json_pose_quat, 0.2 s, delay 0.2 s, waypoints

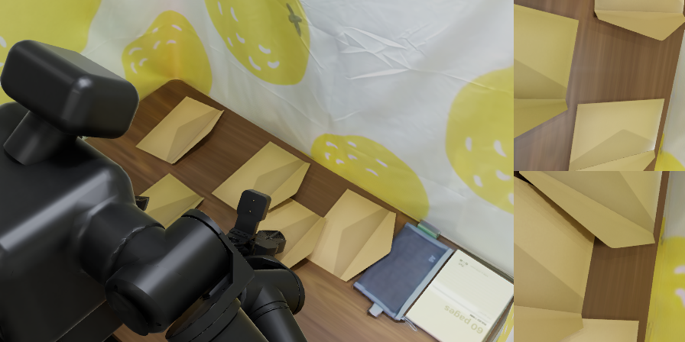R 358 -126 21, 73 18 -66, 24 -97 0, 0. L 217 130 104, 71 -17 -68, -2 -97 22, 96. Camera -218 -544 1056, 51 41 -76, 63 -78 0
{"right": {"position": [0.358, -0.126, 0.021], "rotation": [0.051, -0.905, -0.108, -0.408], "gripper": 0.000}, "left": {"position": [0.217, 0.130, 0.104], "rotation": [0.108, 0.916, 0.032, 0.384], "gripper": 0.096}}

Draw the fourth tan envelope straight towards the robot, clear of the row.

{"right": {"position": [0.317, -0.127, 0.013], "rotation": [0.042, -0.912, -0.096, -0.397]}, "left": {"position": [0.217, 0.129, 0.105], "rotation": [0.108, 0.916, 0.035, 0.383], "gripper": 0.107}}
